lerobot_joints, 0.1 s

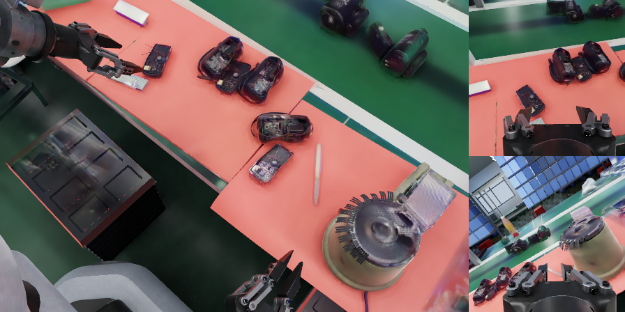R joints -124 74 37 131 47 4 -7, 310 -244 140, 96 9 -27, -6 -86 -51, 22. L joints 67 -32 -10 -134 -86 41 -54, 421 211 130, 65 -12 -75, -18 -98 0, 72. Camera 160 -262 708, 35 30 -89, 64 -77 0
{"right_j1.pos": -123.5, "right_j2.pos": 74.3, "right_j3.pos": 37.4, "right_j4.pos": 131.3, "right_j5.pos": 47.0, "right_j6.pos": 4.1, "right_j7.pos": -7.1, "right_grip.pos": 25, "left_j1.pos": 66.7, "left_j2.pos": -32.1, "left_j3.pos": -10.2, "left_j4.pos": -133.8, "left_j5.pos": -85.7, "left_j6.pos": 41.4, "left_j7.pos": -53.7, "left_grip.pos": 80}

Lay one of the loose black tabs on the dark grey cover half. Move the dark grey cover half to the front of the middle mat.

{"right_j1.pos": -122.3, "right_j2.pos": 72.6, "right_j3.pos": 38.8, "right_j4.pos": 129.8, "right_j5.pos": 63.2, "right_j6.pos": 4.0, "right_j7.pos": -7.5, "right_grip.pos": 24, "left_j1.pos": 45.8, "left_j2.pos": -42.9, "left_j3.pos": 9.6, "left_j4.pos": -130.8, "left_j5.pos": -99.2, "left_j6.pos": 42.2, "left_j7.pos": -76.2, "left_grip.pos": 80}
